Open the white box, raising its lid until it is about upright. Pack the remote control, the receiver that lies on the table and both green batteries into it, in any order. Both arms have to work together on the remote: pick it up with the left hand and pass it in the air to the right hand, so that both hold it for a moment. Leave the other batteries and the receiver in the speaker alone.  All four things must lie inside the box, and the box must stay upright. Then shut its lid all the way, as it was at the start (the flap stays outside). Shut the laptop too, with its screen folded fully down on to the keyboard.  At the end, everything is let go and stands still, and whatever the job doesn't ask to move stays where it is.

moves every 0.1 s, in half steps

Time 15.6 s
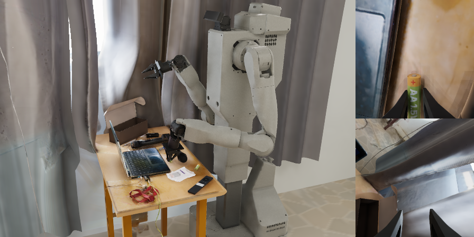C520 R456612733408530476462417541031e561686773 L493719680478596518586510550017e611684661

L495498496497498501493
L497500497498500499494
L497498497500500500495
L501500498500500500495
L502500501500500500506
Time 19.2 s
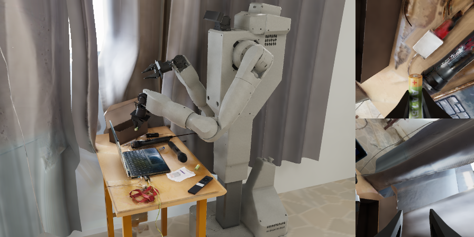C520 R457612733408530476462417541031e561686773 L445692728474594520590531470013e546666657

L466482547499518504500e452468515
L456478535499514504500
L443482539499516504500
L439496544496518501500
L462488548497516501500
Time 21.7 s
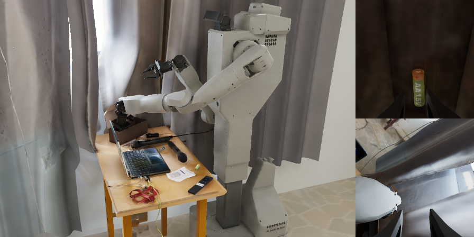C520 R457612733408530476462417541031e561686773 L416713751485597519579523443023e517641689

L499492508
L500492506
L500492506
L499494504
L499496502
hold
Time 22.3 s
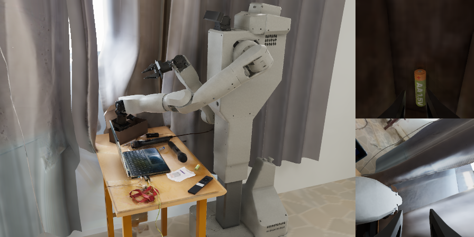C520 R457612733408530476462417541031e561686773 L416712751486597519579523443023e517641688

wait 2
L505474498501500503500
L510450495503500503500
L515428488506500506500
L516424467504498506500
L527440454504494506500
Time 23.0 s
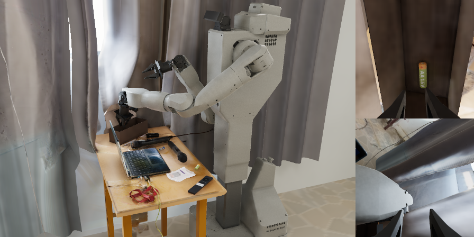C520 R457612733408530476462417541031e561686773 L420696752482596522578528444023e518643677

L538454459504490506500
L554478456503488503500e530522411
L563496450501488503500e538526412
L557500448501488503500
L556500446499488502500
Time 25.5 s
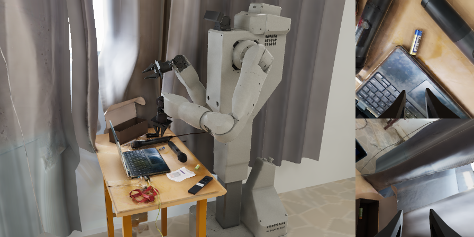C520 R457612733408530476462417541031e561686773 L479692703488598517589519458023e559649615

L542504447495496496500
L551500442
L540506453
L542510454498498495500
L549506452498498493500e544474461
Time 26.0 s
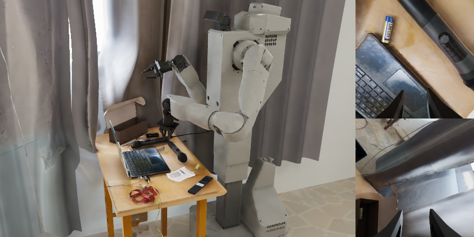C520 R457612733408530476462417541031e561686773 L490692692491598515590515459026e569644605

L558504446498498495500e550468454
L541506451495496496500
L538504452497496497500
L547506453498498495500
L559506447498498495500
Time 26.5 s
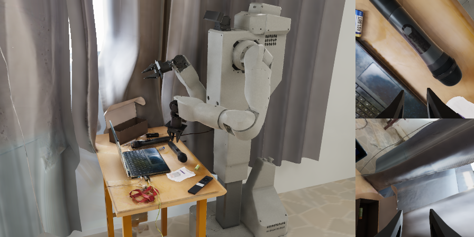C520 R457612733408530476462417541031e561686773 L502692682494599514591511459026e579639597

L545508452496496494500
L542506454498498495500
L549504454497498497500
L557502448497498497500
L544508454498496495500
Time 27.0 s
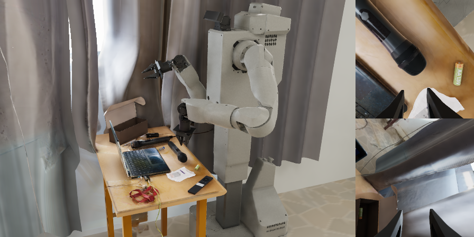C520 R457612733408530476462417541031e561686773 L513693673497599511592507460026e591633591

L543506456498498495500
L547504451497498497500
L558504446498498495500
L557512442496496494505
L550514450498496495505
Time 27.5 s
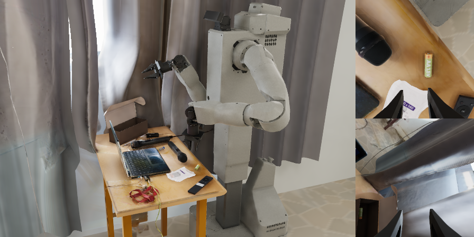C520 R457612733408530476462417541031e561686773 L525695661501600510593502462029e604625585

L532512471
L520522486
L511532493
L512536496
L510524495
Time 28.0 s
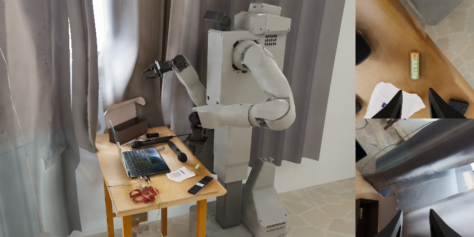C520 R457612733408530476462417541031e561686773 L530700658503600509593501463030e609623585

L503518499
L500518500
L502520501
L503518503
L502518501
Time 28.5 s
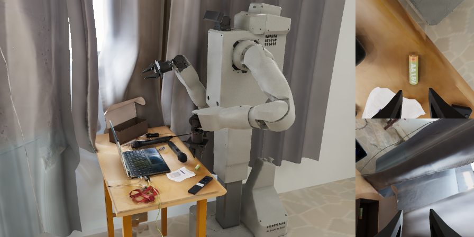C520 R457612733408530476462417541031e561686773 L530704658503600509593501463030e609624585

L499518502
L502516501
L502510501
L500504500
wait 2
L499518502
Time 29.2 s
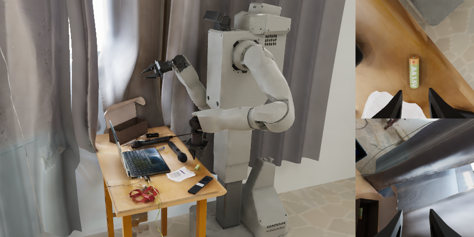C520 R457612733408530476462417541031e561686773 L529707658502600509593501463030e609625586

L501534504
L502542505
L502536505
L501528503
L499522502
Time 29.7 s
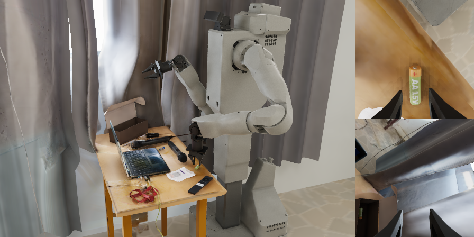C520 R457612733408530476462417541031e561686773 L530715659502600509593501463030e608629587

L501516503
L499514502
L500514500
L500516500
L502516501
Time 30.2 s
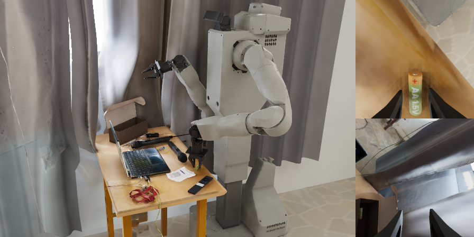C520 R457612733408530476462417541031e561686773 L529718659502600509593501463030e608630588

L501514503
L502508501
hold
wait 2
L500502500498500499495
L500502500498500499495
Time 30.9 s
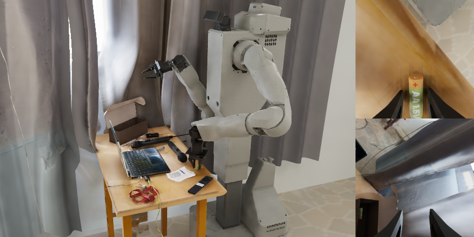C520 R457612733408530476462417541031e561686773 L529719659502600509593501463027e607631588

L502502501500500500492
L503502499501498498492
L503502499499498497492
L503500497499498497492
L505500498499500497493
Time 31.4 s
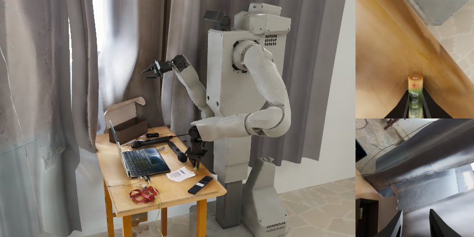C520 R457612733408530476462417541031e561686773 L528719659501600509593502463014e607631589

L508500496499500497494
L505500498499500497495
L504500499501500498495
L504500499500500500506
hold
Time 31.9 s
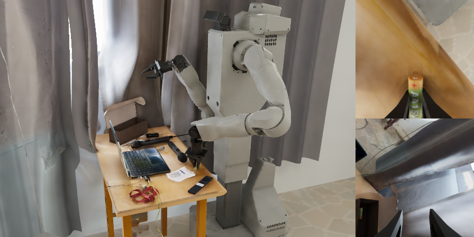C520 R457612733408530476462417541031e561686773 L529719659502600509593502463013e607631588

hold
hold
L502476501
L502452501
L489424502
L471406502500500506500
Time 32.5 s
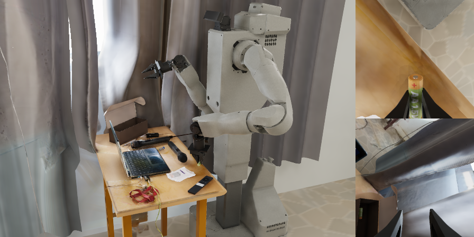C520 R457612733408530476462417541031e561686773 L533711661506599510593498462013e608629587

L452412510500500511500
L446430519500500511500
L438454535500500511500
L429468549502502511500
L436476547503502510500
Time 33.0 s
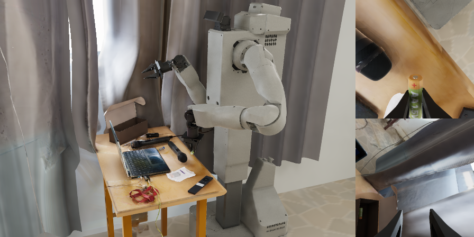C520 R457612733408530476462417541031e561686773 L523700667503599510592501462013e600630588

L434478542502502511500e451538525
L427482544502502511500
L424486551504502512500
L451490542504502508500
L447486536501502509500
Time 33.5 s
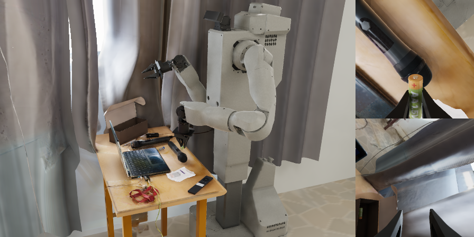C520 R457612733408530476462417541031e561686773 L512698677499599512592506461013e589638594

L437484539501500509500
L423484549502500511500
L443484539503502510500
L447484536503502510500
L441486540503502510500
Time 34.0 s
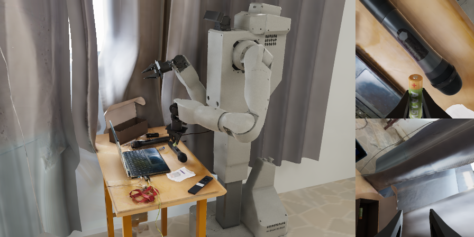C520 R457612733408530476462417541031e561686773 L500697685495599513591509460013e578643600

L427484548502502511500
L445480542503502510500e448500522
L446480538503500510500e448496520
L435480538502500511500
L420480544502500511500
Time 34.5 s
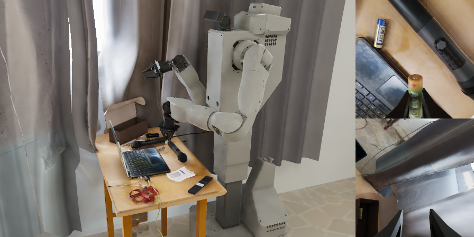C520 R457612733408530476462417541031e561686773 L489697695492599514590513459013e566645607

L443480541503502510500
L447480540503502510500
L438482543503502510500
L425482548502500511500
L445480542503502510500
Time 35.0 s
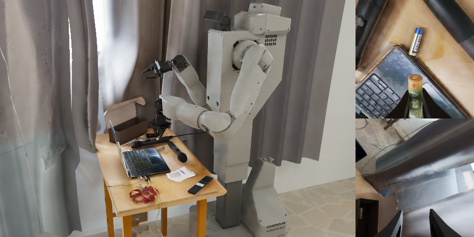C520 R457612733408530476462417541031e561686773 L477695705488598516589517459013e555647615

L449480541503502510500
L439482544503502510500
L427482548502502511500
L445478540503502510500
L449478541503502510500
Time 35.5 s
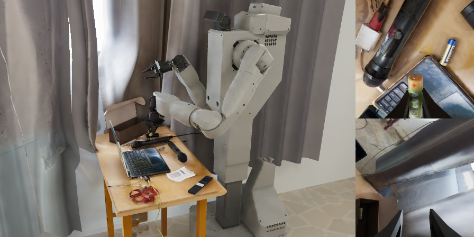C520 R457612733408530476462417541031e561686773 L467694714485597517588521457013e546648624

L439480546505502510500
L427482548505500510500
L447478540503502510500
L447476540503502510500
L437478545503502510500
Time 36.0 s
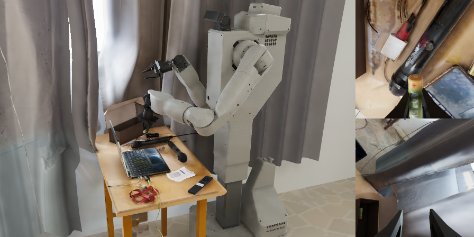C520 R457612733408530476462417541031e561686773 L457693723482597519587524457013e539648633

L425480548502500511500
L447476540503502510500
L451476542503502510500
L439480544503502510500
L425482548503502510500
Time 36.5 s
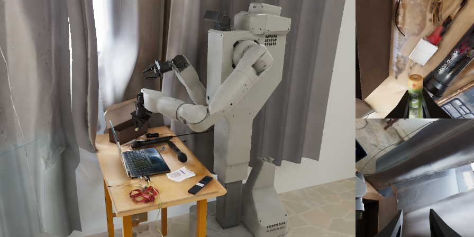C520 R457612733408530476462417541031e561686773 L444693732479596520585528456013e531647644

L447476540504502508500
L450480539502506505500
L436486541501508504500
L420490539501508504500
L446480538502506505500
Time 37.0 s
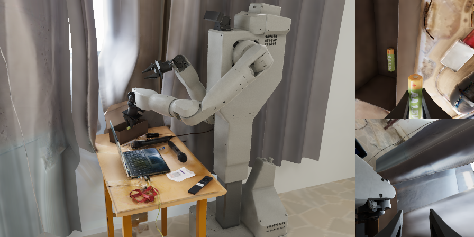C520 R457612733408530476462417541031e561686773 L432693741479595521583529451013e523644656

L450486539501508503500
L437498539499512502500
L440502530499508502500
L449504535499506502500
L454520534500506500500
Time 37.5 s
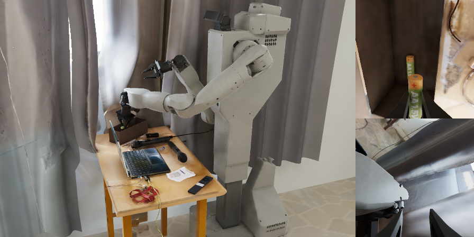C520 R457612733408530476462417541031e561686773 L423696747483596522579527445013e517640668

L461534526498504499500
L474532520
L482526515499500502500
L485520512
L485510512499500502500
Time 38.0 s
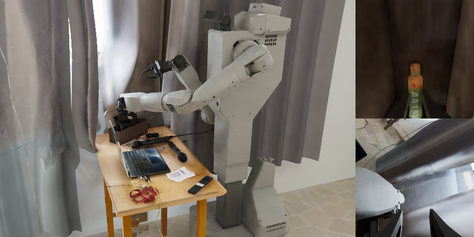C520 R457612733408530476462417541031e561686773 L418707750485597520579524444013e515639679

L486506510e491486518
L486502510
L484498509
L481496506501500504500
L485498507
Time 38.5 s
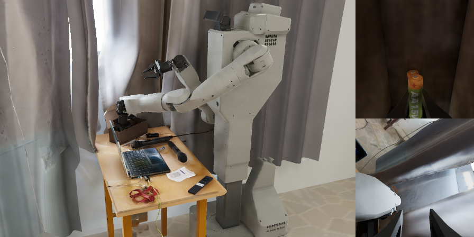C520 R457612733408530476462417541031e561686773 L418712750486597519579522443013e515638683

L486498510501500503500
L488498510
L488492509501500503514
L488488509501502503509
L489486507
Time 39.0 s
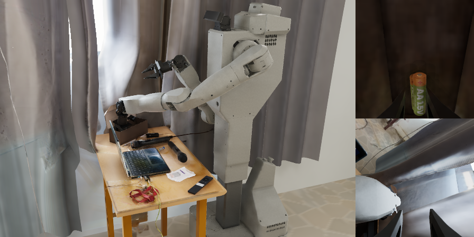C520 R457612733408530476462417541031e561686773 L417713751487597518579521443023e515637686

L490488505
L490488505
L488488504
L490490503
L494492504
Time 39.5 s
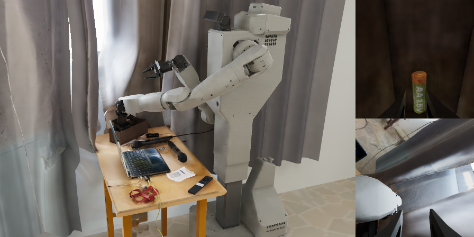C520 R457612733408530476462417541031e561686773 L416712751486597518579522443023e514637686

L497496503
hold
hold
hold
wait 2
L505476498501500503500
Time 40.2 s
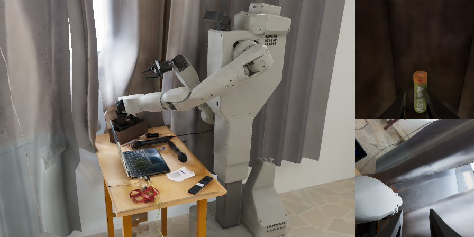C520 R457612733408530476462417541031e561686773 L416711752486597519579523443023e514637685

L509452493503500503500
L513430488505500504500
L513424471504496506500
L527438467502494505500
L541454470503492503500
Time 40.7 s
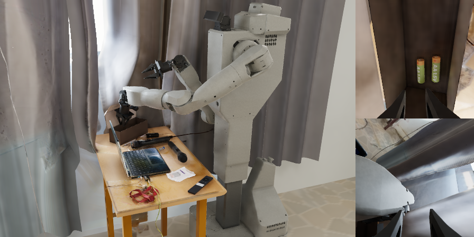C520 R457612733408530476462417541031e561686773 L421694751480595522578529445023e515637671

L558474476503490503500
L572490477503488503500
L561502477502490501500
L562504480
L568502482498496499500
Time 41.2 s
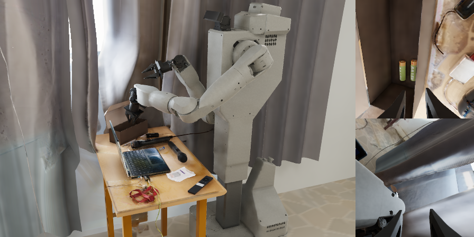C520 R457612733408530476462417541031e561686773 L435689748476594523581532451023e522642657

L555500488
L538506495498506499500
L532510499497512497500
L534510506495522496507
L531508513496528494507
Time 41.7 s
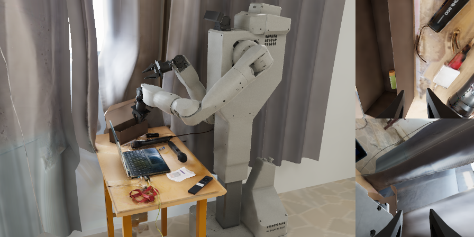C520 R457612733408530476462417541031e561686773 L445690749480595524575530441027e524643652

L532510518494532494509
L529506521493534495506
L530504523494536494508
L533504527494536494505
L531506526492536493508
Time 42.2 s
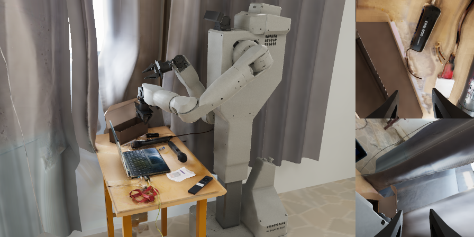C520 R457612733408530476462417541031e561686773 L452691754491597524557524421038e522641654

L532506524492536493506
L529506525493536495508
L529506525493536495505
L527508520494530494506
L523508519496526494500
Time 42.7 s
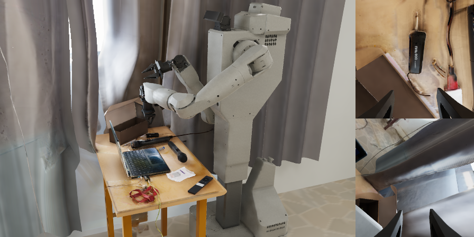C520 R457612733408530476462417541031e561686773 L460693760504598519528517405049e518638659

L514518514497516497500
L509528510496508499500
L509528505498506499500e497498508
L507524505e499500504
L504520501
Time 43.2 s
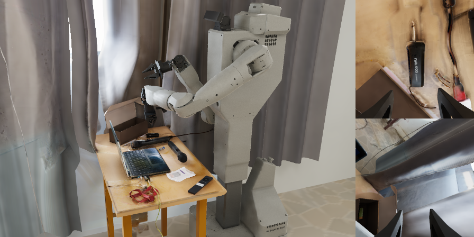C520 R457612733408530476462417541031e561686773 L463699762506598517521515403050e517638662

L499516502
L501516503
L503518503
L506520502
L506516500
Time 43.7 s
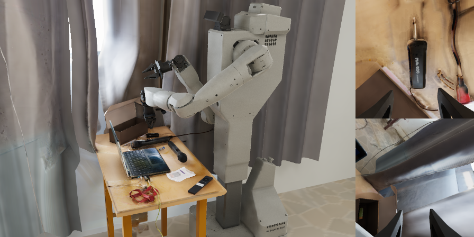C520 R457612733408530476462417541031e561686773 L462701763505598517521515403050e518639663

L504510499
L502504501e505510504
L504504501
L506506502
L504504499
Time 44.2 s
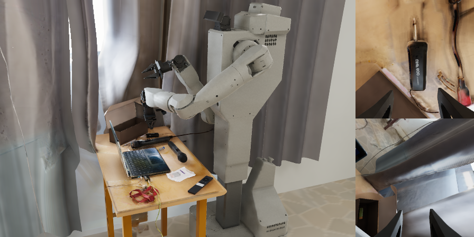C520 R457612733408530476462417541031e561686773 L462702763505598517521515403050e519640663

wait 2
L499520497500498500500
L496538499499496502500
L498550499
L502546505499498502500
L502534507
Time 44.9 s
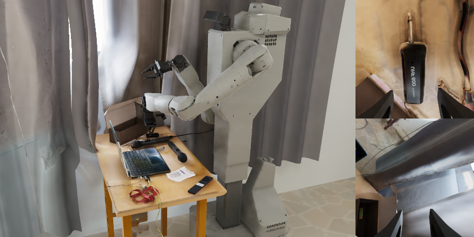C520 R457612733408530476462417541031e561686773 L462711763504599516523515404050e520643665

L500526506e514524514
L499518504e515522512
L505518504
L505516504
L501514504
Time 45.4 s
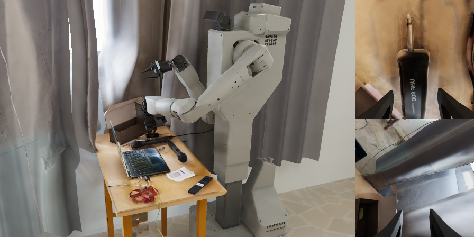C520 R457612733408530476462417541031e561686773 L462716763504599516523515404050e523647667

L499514504
L501514504
L501512503
L501506503e509512505
Le508510503
